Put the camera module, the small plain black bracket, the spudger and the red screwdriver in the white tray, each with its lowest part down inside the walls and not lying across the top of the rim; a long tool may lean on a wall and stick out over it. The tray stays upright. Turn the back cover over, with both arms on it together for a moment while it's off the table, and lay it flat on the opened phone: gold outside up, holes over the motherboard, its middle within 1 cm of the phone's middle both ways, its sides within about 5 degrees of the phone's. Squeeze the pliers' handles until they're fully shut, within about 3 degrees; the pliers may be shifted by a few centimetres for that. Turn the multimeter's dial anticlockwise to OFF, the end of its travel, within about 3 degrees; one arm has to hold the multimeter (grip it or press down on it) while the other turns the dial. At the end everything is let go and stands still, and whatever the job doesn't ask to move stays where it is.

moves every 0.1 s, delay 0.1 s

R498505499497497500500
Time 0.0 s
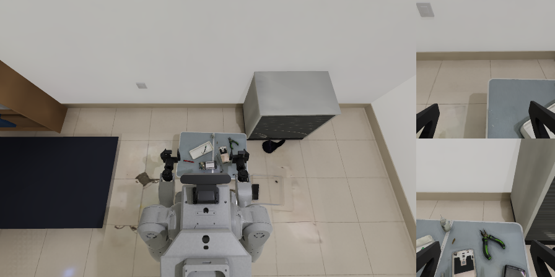C569 R559816350496536593600502503089e559807192 L439819351500537593600500500089e446808192

R498509499493494501500 L500503499
R497515498489491501500 L500503499
R497517498487489501500 L499502500
R499517499487488501500 L499502500
R499517499487488500500 L500502500
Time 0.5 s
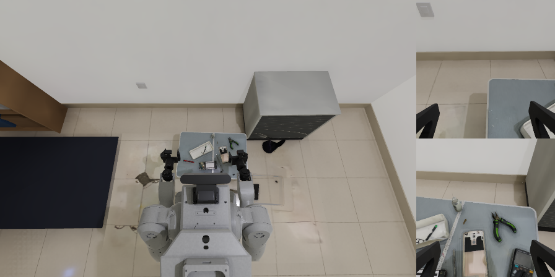C569 R555824348481552583598507518089e567808195 L439819351500537593600500500089e446808192

R498519498486488500500
R498518498486488501500
R498518499486488501500e545499526
R497519499486488500500e546497528
R496522497485488498500
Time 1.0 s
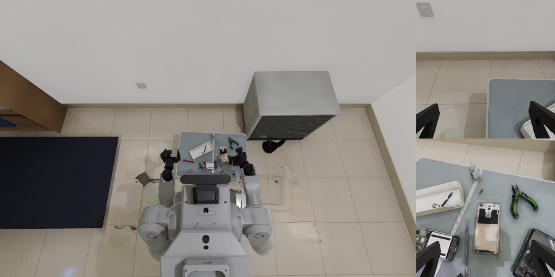C569 R552834344464570561592517534089e584807204 L439819351500537593600500500089e446808192

R497523497485489498500
R493531491482489495487e612456559
R492540487477488493487e614448575
R490548483475490488477e607446585
R490554479474492485485e595447592
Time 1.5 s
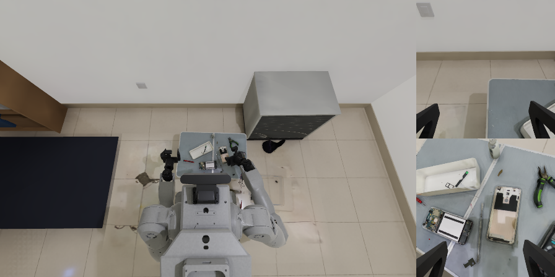C569 R544841343458578547588523542069e606802217 L439819351500537593600500500089e446808192

R496554478476495483492e580451588
R499557476477498479483e559461582
R502557476479502475482e537473574
R503551478483503476490e521483562
R499547480485504476483e505494552
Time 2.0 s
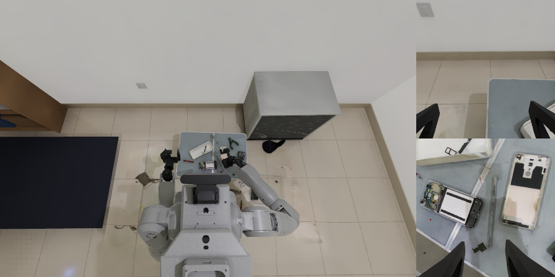C569 R537855335469591528590518541040e620795236 L439819351500537593600500500089e446808192

R496541484488504479482e493503542
R494532491492504483490e486508533
R490519499496503489500
R492505506499502497500
R498504507e504494518
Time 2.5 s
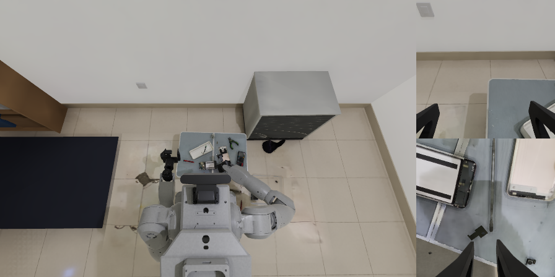C569 R533870328493598516593501535022e618796249 L439819351500537593600500500089e446808192

R502509504e511488521
R506507509501501498500
R509504515502502498500
R504505509e507491518
R501506505e509488522
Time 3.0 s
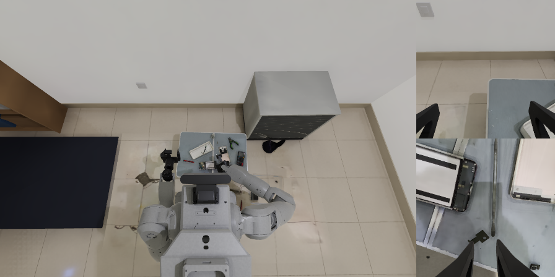C569 R532874328494599516593500536022e619794254 L439819351500537593600500500089e446808192

R502504507
R508501514502502498500
R506500511e504493513
R502500506e504493511
R503497508
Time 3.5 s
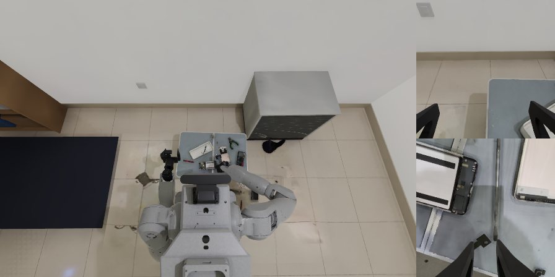C569 R531877326494599514593501536022e620792259 L439819351500537593600500500089e446808192

R506495511
R505498506
R503499505
R502499504
R501499503
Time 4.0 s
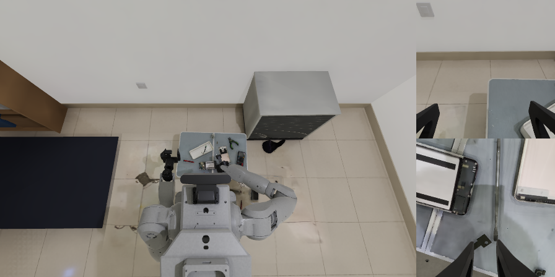C569 R532876328494599515594500535022e621791261 L439819351500537593600500500089e446808192

R500499502
hold
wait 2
R502503506
R503506512
R504511514e500494517
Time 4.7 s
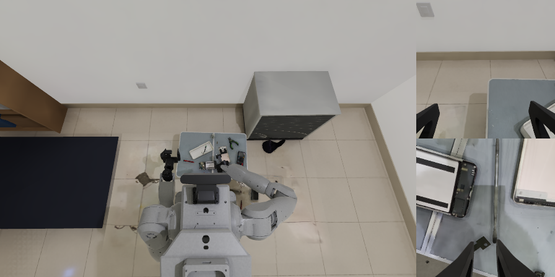C569 R534877330494599515594500535022e621791262 L439819351500537593600500500089e446808192

R502512512e500493520
R501509513
R502504512
R500507503
R497508498e501495511
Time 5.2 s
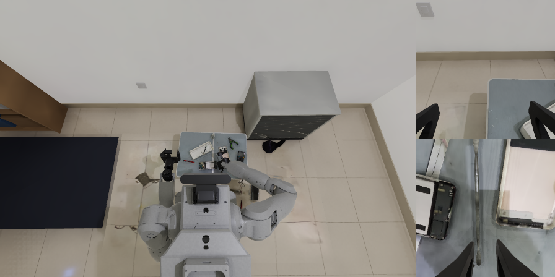C569 R536881336495599516594499534022e620789268 L439819351500537593600500500089e446808192

R496509498e501494513
R499507501
R501503509
R500505504
R499505499e500497506
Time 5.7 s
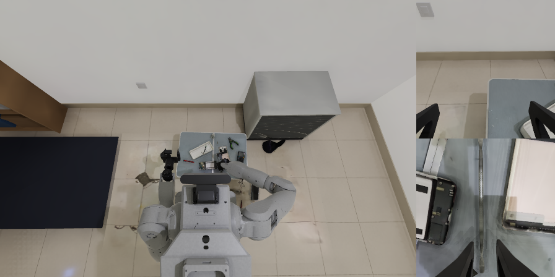C569 R535885335495599516594499535022e620788271 L439819351500537593600500500089e446808192

R497502498e501497506
hold
R499498503
hold
hold
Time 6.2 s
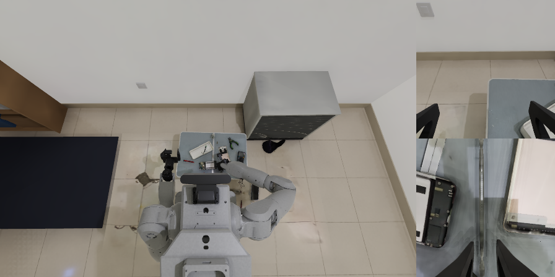C569 R535885335495599516594500535022e620787272 L439819351500537593600500500089e446808192

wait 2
R500502499
R500504498
R499506498
R498507498
R498507499e499497507
R498506499e500496509
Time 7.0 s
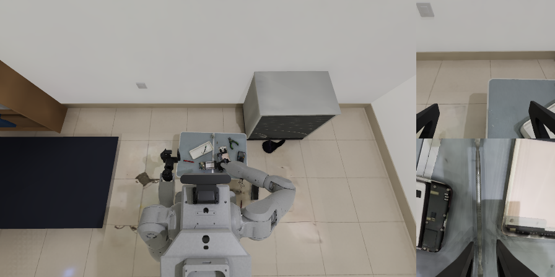C569 R535888335494599516594500534022e620787273 L439819351500537593600500500089e446808192

R499505501
R500500500500500500500
R500500500
R502501500
hold
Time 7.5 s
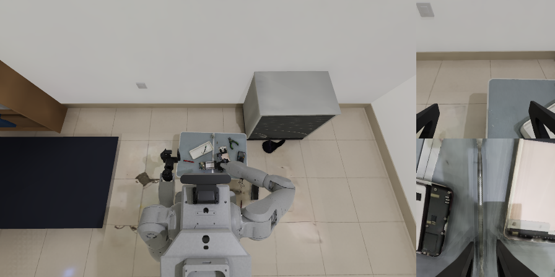C569 R534887335494598516594500535022e619787273 L439819351500537593600500500089e446808192

R500501498
R499502497499501500478
R499503498499501501478
R498503499500501501490
R500504499
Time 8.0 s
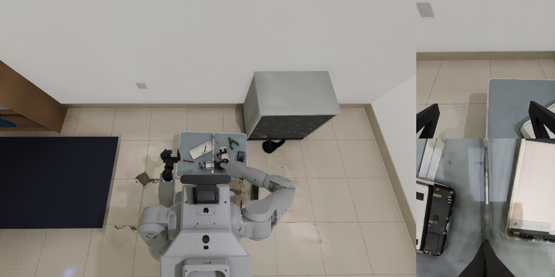C569 R534887335494598516594501535000e619787274 L439819351500537593600500500089e446808192

R500505499e500497507
R500506499e500496508
R500500500
R500500500
hold
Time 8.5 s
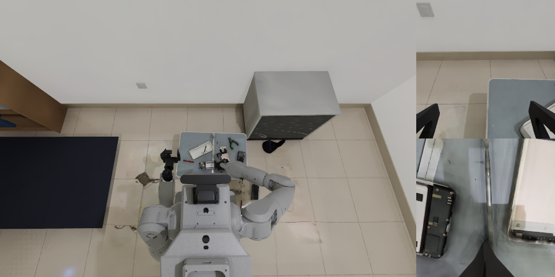C569 R534888335494599516594501534000e619786276 L439819351500537593600500500089e446808192

hold
hold
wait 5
R500496499
R500492499
R498489505498498499514
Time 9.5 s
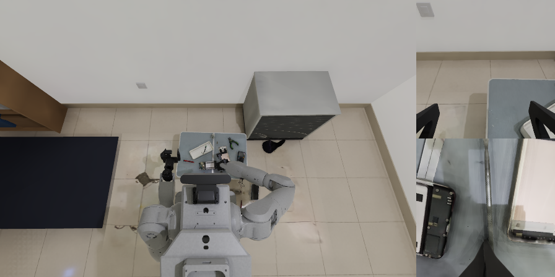C569 R533888335494598516594500534000e619786276 L439819351500537593600500500089e446808192

R498486511497497499507
R496489519496497498510
R495490528497498498500e490491530
R493492523498498499500e491489530
R495492522498498499508
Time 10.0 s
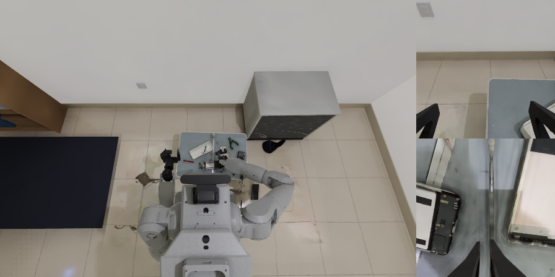C569 R532885338496600508592500538010e617784282 L439819351500537593600500500089e446808192

R498493521498498498507
R498497515498498498505
R495497512498499499500e494488523
R495497510e496485524
R498498512e497487520
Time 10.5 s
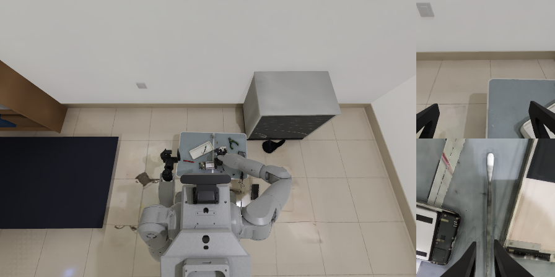C569 R531886340499600502591500541017e614782289 L439819351500537593600500500089e446808192

R498497517
R499500512
R498501505
R498501500
hold
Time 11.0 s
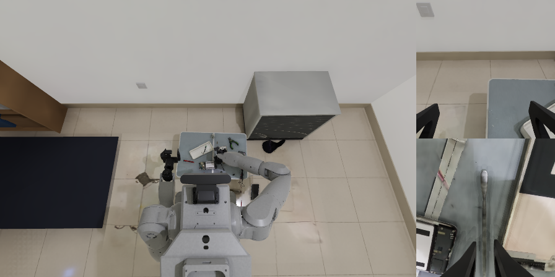C569 R531885345499600504592499539017e613779294 L439819351500537593600500500089e446808192

R499499502
R499499503
R500499502
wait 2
R500502500499499500500
R499505500
R499506500
R500506499
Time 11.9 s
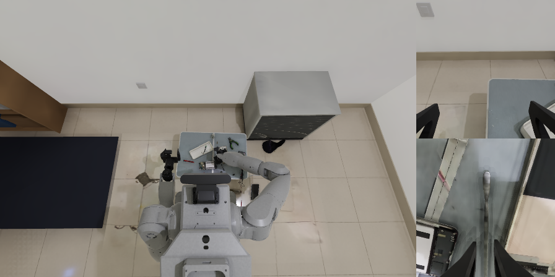C569 R530887346498600504592500540017e612780294 L439819351500537593600500500089e446808192

R500504499
R500504500
R500504499
R500504499
R499504498
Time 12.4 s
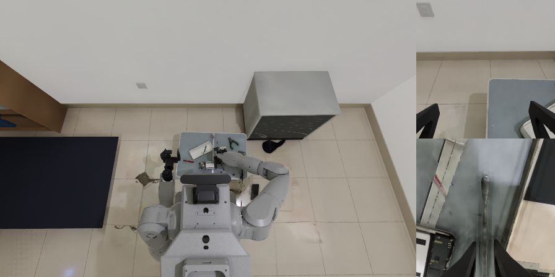C569 R530888346498600504592500540017e612780294 L439819351500537593600500500089e446808192

R500505498
R500505498
R500500500
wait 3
R500502500500500500483
R500503500500500500483
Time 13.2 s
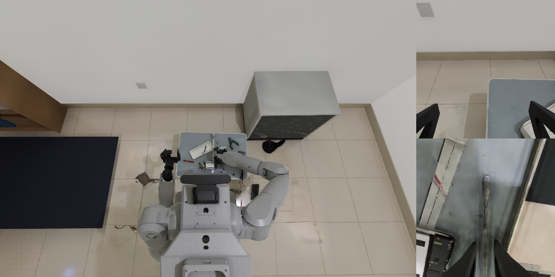C569 R530888346497600503591501541007e611780294 L439819351500537593600500500089e446808192

R502502500500500499494
R503502501
R503502501
R503502500
R503502500
R503502501
R503502501
R503502500
R503492500502500500497
R502482501503500500497
R502468502505498501497
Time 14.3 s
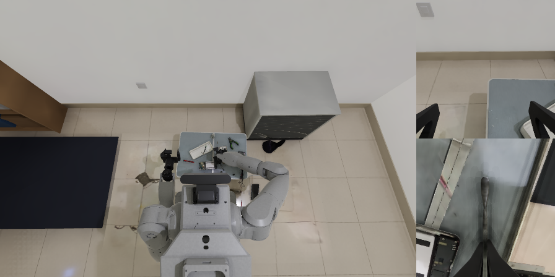C569 R530887345498600505591500541004e612779295 L439819351500537593600500500089e446808192

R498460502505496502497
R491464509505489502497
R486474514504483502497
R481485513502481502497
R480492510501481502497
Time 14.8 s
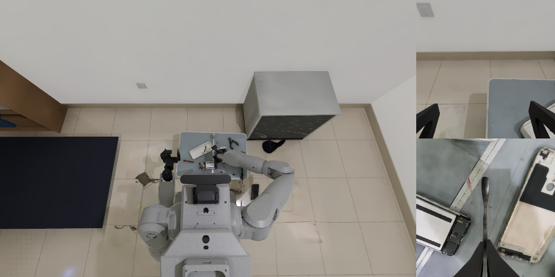C569 R526874348493599511581499558000e616773297 L439819351500537593600500500089e446808192

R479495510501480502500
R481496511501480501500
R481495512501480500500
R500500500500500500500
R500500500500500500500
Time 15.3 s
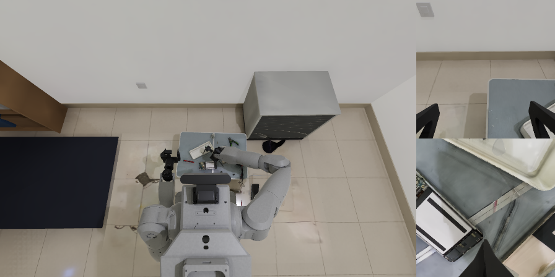C569 R518873352489599510562499578000e612770304 L439819351500537593600500500089e446808192

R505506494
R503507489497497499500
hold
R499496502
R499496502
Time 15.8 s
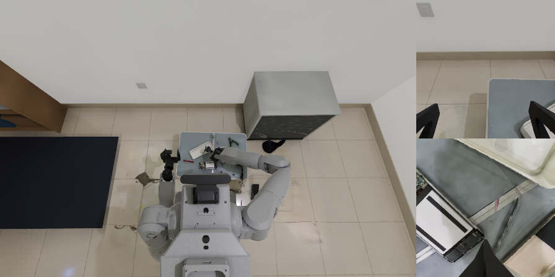C569 R519875349489599508561501579000e612770304 L439819351500537593600500500089e446808192

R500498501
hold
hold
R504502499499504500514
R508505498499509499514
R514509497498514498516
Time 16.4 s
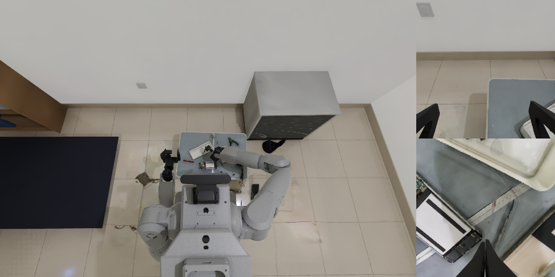C569 R519874352489599509566500575012e612771303 L439819351500537593600500500089e446808192

R520515491496517497505
R516514490497512498500
R512514492498509499500
R509511495499509499500
R510511497499510499500
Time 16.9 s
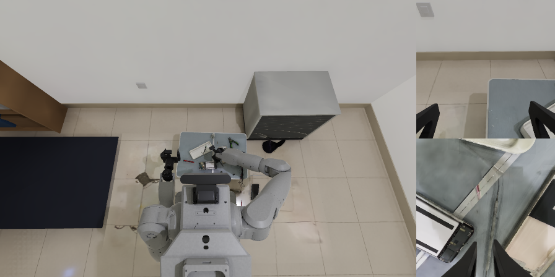C569 R526879348495600507580500560016e613775298 L439819351500537593600500500089e446808192

R507508498499507500500
R505508498499503500500
R503509498
R501510499
R500510499
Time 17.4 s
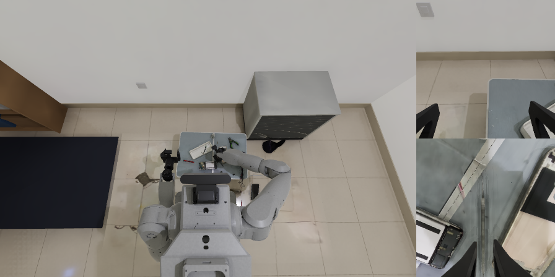C569 R529882350496600506584500555016e613777297 L439819351500537593600500500089e446808192

R498510498
R498507496
R499504497
R499502498
R499502499
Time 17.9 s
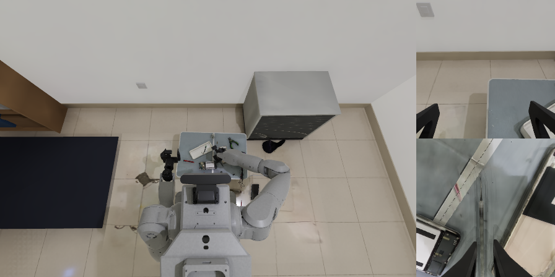C569 R529884349496600506584500555016e612777297 L439819351500537593600500500089e446808192

R499502499
R499502499
R499501498
R499501498
hold
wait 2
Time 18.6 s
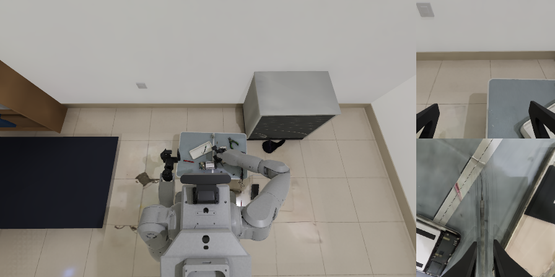C569 R529884349496600506584500555016e612778297 L439819351500537593600500500089e446808192

hold
R499503500501501500500
R499506500
R499505499
R500505500
R501505501
R501506501
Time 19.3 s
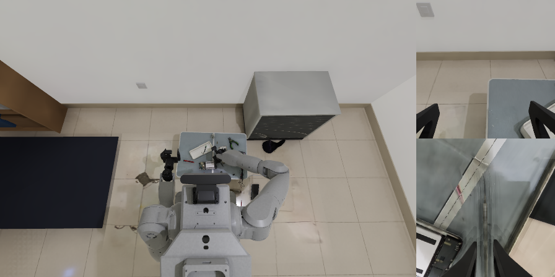C569 R528886349495600507584500554016e611779296 L439819351500537593600500500089e446808192

R501505499
R500504499
R500504499
R501504500
R500504500
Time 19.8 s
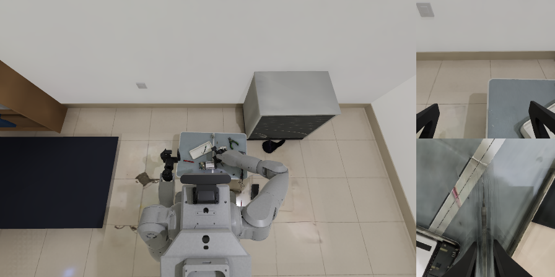C569 R528888349495600507584500554016e610779296 L439819351500537593600500500089e446808192

R500504500
R500500500
hold
hold
hold
R500501500500500500484
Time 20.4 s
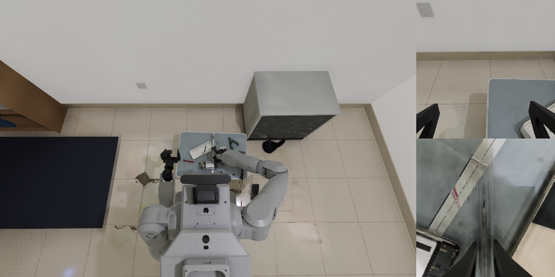C569 R528888349496600507584500554016e610779297 L439819351500537593600500500089e446808192

R500502500500500500484
R502502500500500499495
R502501500
R502501499
R502501499
R502502499
R502501500
R502501500
R501501499
R501498499
R502496500
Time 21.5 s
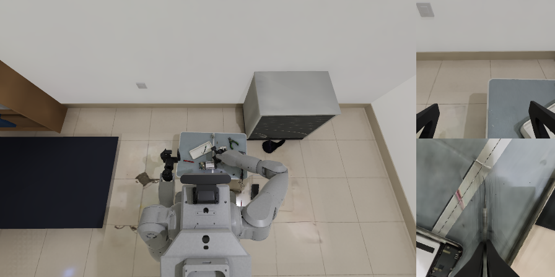C569 R527888349495600507584500554003e610779297 L439819351500537593600500500089e446808192

R501491500
R500486500
R501489501
R500494502
R500496503
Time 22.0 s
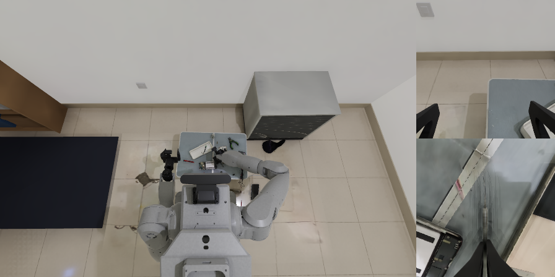C569 R528887348497600507584499554003e611779296 L439819351500537593600500500089e446808192

R499496502
R499496502
R500498502
R500498502
hold
hold
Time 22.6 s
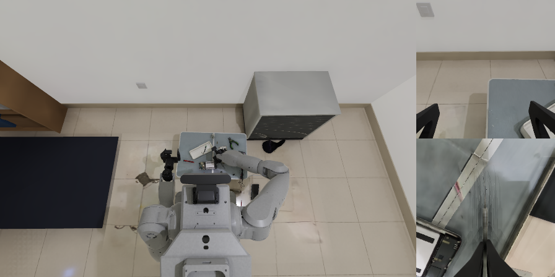C569 R529886348497600507584499554003e612778296 L439819351500537593600500500089e446808192

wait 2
R500489500501500502498
R500479500503500503498
R496470504504495504498
R493468508505489504498
R485477511504483503498
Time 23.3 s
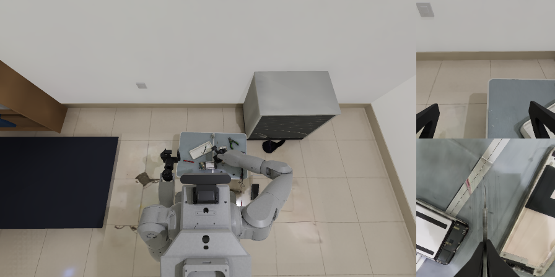C569 R527877349491599510580502560003e615774297 L439819351500537593600500500089e446808192

R482486512504481502498
R479494511502480502498
R478496512502480502498
R478497513502480501498
R477494516503480501498e484495518
